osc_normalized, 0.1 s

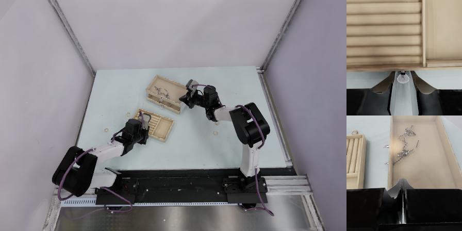R 437 -16 121, 50 85 -18, 86 -50 3, 0. L 264 182 25, 65 -30 -70, -41 -91 1, 18. Camera -177 4 972, 51 2 -86, -1 -100 -3

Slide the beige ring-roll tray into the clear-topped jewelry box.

[0.000, 0.000, 0.000, 0.000, 0.000, 0.000, 1.00, 0.049, -0.004, -0.009, 0.003, 0.009, 0.020, 1.00]
